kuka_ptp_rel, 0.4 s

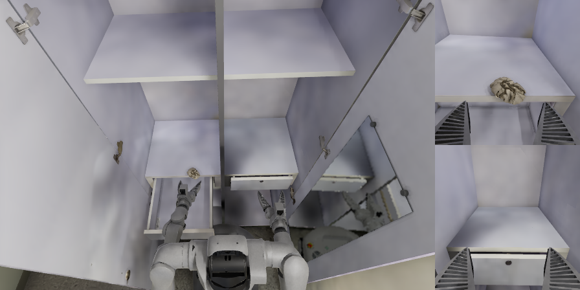R joints -142 4 8 -167 4 -24 7, 363 -254 163, 94 1 -34, 1 -100 1, 119. L joints 103 11 -2 -148 -21 53 11, 484 211 54, 86 -7 -50, -5 -100 5, 117. Camera -144 10 1375, 57 2 -82, -1 -100 -3

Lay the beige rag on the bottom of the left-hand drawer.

L: PTP_REL {A1 -3.77, A2 0.49, A3 1.90, A4 1.12, A5 0.83, A6 2.86, A7 1.47}
L: GRIP(120.0)
